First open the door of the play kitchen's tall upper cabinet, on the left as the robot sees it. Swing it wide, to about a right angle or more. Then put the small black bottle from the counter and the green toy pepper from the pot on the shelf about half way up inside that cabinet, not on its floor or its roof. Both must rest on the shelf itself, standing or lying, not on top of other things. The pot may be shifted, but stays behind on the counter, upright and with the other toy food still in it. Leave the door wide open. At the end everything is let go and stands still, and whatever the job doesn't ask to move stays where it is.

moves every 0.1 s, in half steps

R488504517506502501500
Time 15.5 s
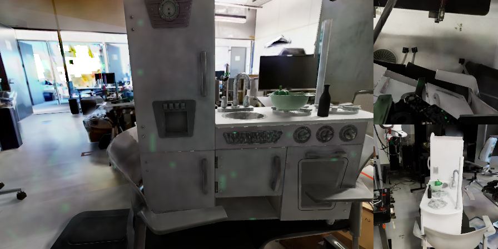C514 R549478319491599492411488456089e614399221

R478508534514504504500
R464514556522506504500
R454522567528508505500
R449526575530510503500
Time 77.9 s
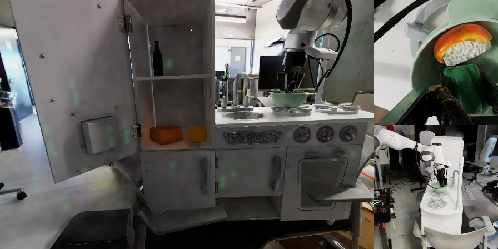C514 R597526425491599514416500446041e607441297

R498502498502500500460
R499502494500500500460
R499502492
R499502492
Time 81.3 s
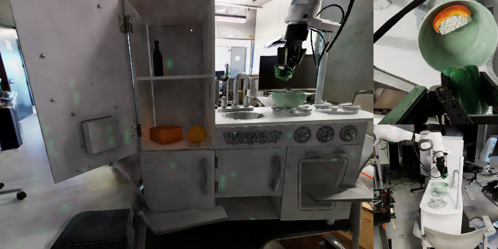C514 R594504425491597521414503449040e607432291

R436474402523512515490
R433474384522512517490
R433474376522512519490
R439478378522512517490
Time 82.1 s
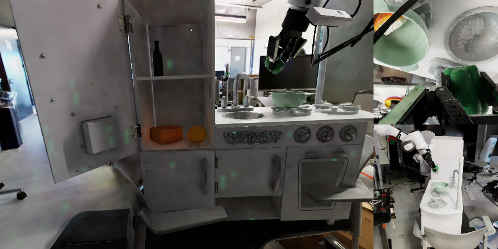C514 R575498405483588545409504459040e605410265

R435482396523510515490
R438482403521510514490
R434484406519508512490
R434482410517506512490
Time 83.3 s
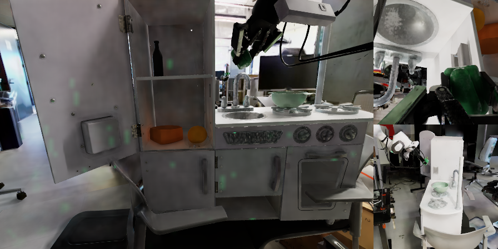C514 R539494380474575560409501459040e602403250

R419494471504490504490
R420496477504490504490
R413496488506494505490
R406498497508496505490
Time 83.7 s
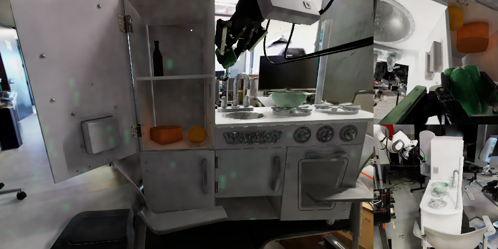C514 R528493376470575560411500455040e600404250

R407500504509498505490
R405500518513506506490
R406500532515512508490
R418498535515514508490
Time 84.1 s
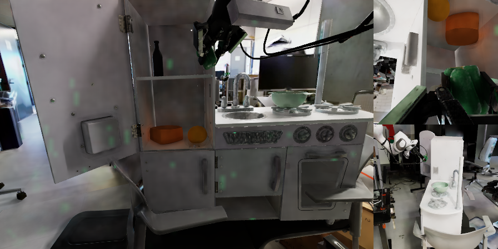C514 R514493376471571564409501458040e592406252

R422498554517516510490
R428496570519520510490
R435496579519522508490
R444498590519520506490
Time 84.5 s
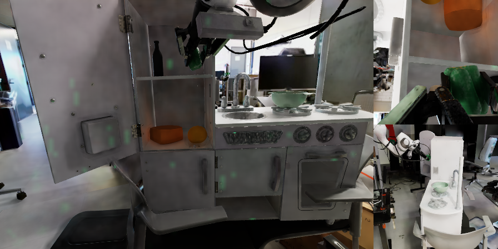C514 R505493384476565572405500468040e579412254

R451500597518520504490
R463500598516518504490
R475500578512514503490
R480500568508512503490
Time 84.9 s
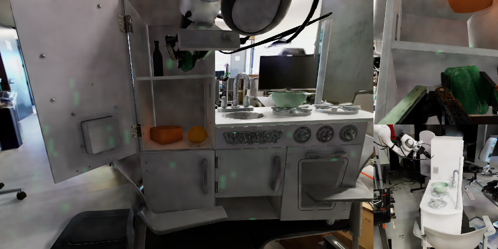C514 R500493395481560578403501475040e569420257

R485500559506510503490
R488498549504508502490
R489502543
R488504539
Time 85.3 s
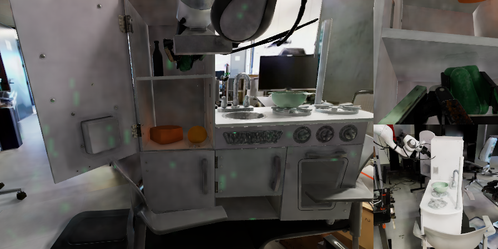C514 R499493402483557580402501478040e565424261

R488504535
R491504529
R494508519
R495512511
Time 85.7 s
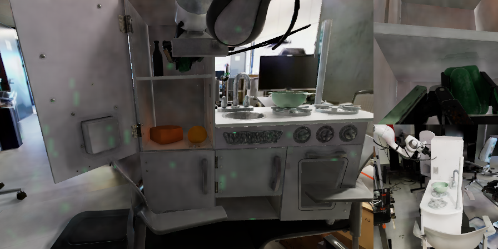C514 R499494405483557580402500480040e565426263

R495516506
R496518502
R496516502
R496510502
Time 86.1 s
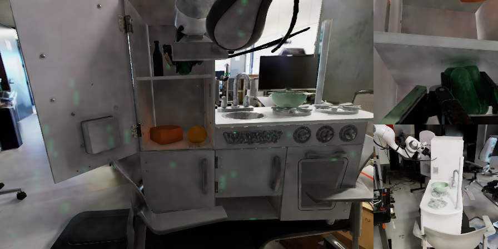C514 R499496405484558580402501480040e564427264

R496504502
R496504502
R496504502
R496504502
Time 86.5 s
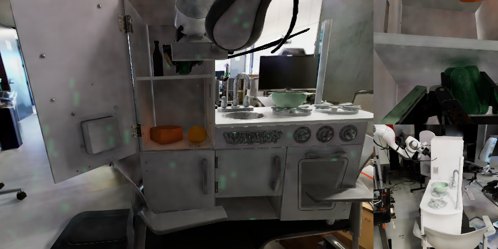C514 R498496405484558580402500480040e564427264

R496504500
R496504500
R498504500
R498504500
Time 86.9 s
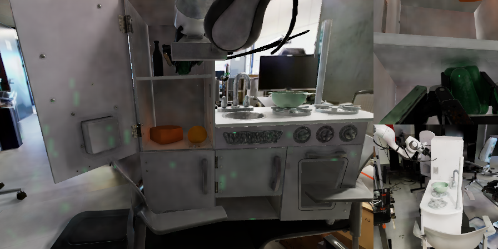C514 R498496406483558580402500480040e564428264

hold
hold
hold
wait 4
R502504498500500500528
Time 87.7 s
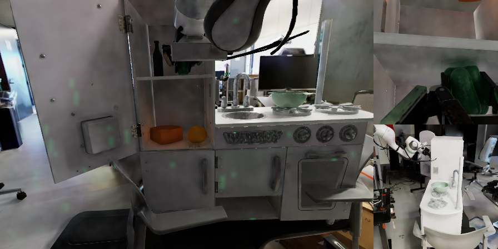C514 R498496406483557580402500479040e564428264

R502504498500500500528
R502502498500500500528
R502498498500500500521
R502482498500500502512
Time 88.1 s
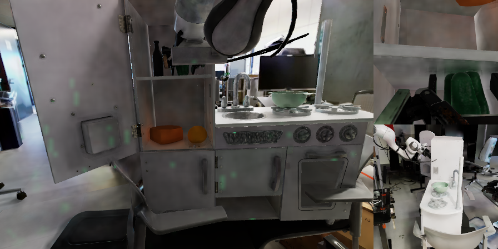C514 R498499405483558580402501479067e563428264

R502470500
R504466486
R507464471500496502500
R514464445498492500500
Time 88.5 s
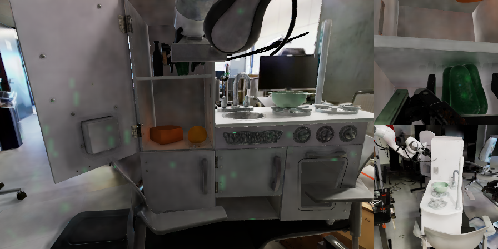C514 R497496405482557580402500478068e564427264

R521468420496490498500
R531458407492486495500
R537446400489484495500
R543426402485478494500
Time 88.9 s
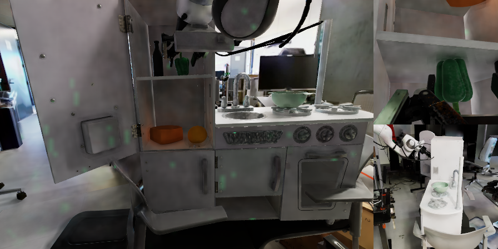C514 R498491397477559577404500472068e570420259

R545410404483474492500
R546404411481474492521
R546402413481476490521
R542410412481474490518
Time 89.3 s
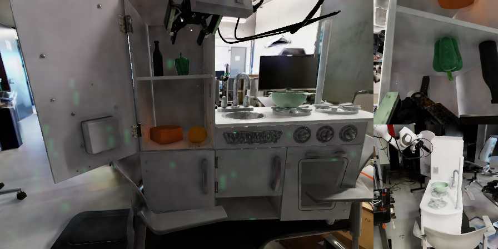C514 R501477388469565570408499460084e585410256

R538418412481474488508
R532450429485480490500
R528476447491488491500
R522500462493494493500
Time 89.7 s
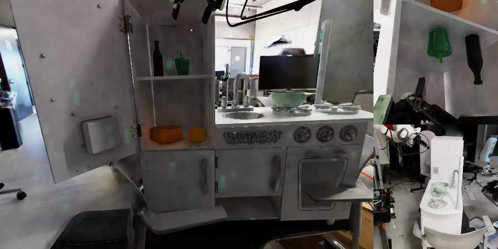C514 R504467382464569564412499452088e594405251

R519512472495498493500
R517512478494500495500
R516508482494500495500
R514502483
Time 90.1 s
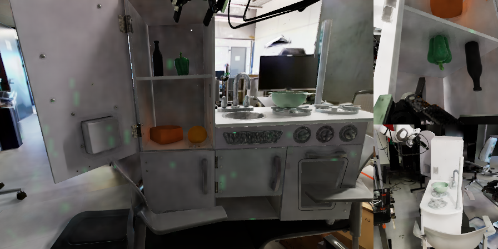C514 R505470380465570562413500451088e594405250

R511496487
R507496491
R502498496
hold
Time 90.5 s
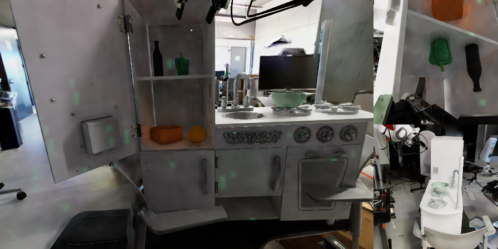C514 R506469378466571561413500451088e596404248

hold
R498502504
R498500504
R498500504
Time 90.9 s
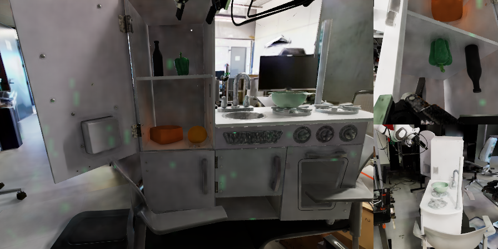C514 R506469378466571561413500451088e596404248

R498500504
R498500504
R498500504
R498500504
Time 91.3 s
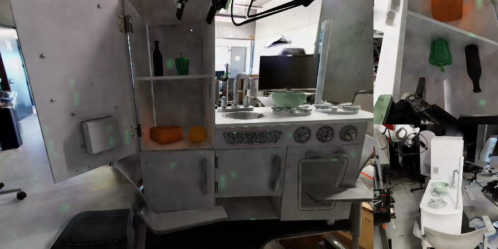C514 R506469378466571561413500451088e596404248

R498500504
R498500504
R498500504
R498500504
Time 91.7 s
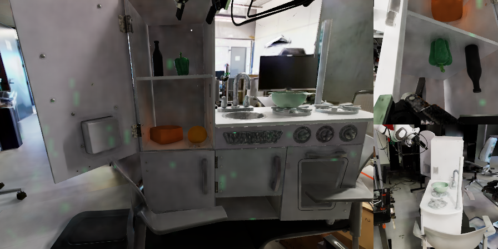C514 R506469378466571561413500451088e596404248

R498500504
R498500504
R498500504
R498500504
R498498504
R498498504
done
